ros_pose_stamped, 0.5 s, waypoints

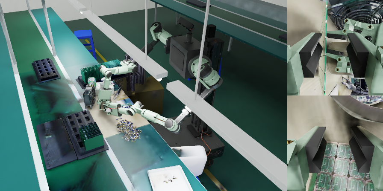R 612 -154 20, 20 -13 -97, -97 11 -22, 27. L 605 -61 79, 39 -84 -38, -6 -43 90, 30. Camera 867 1535 1282, -28 -78 -56, -94 34 0
right_pose: {position: {x: 0.6118, y: -0.1536, z: 0.0204}, orientation: {x: -0.658, y: 0.744, z: -0.116, w: 0.033}}
right_gripper: {position: 0.0275}
left_pose: {position: {x: 0.6050, y: -0.0613, z: 0.0789}, orientation: {x: 0.826, y: 0.080, z: 0.184, w: 0.527}}
left_gripper: {position: 0.0298}

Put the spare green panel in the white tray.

right_pose: {position: {x: 0.6127, y: -0.1515, z: 0.0194}, orientation: {x: -0.655, y: 0.746, z: -0.112, w: 0.038}}
right_gripper: {position: 0.0271}
left_pose: {position: {x: 0.6041, y: -0.0647, z: 0.0755}, orientation: {x: 0.851, y: 0.066, z: 0.196, w: 0.483}}
left_gripper: {position: 0.0163}
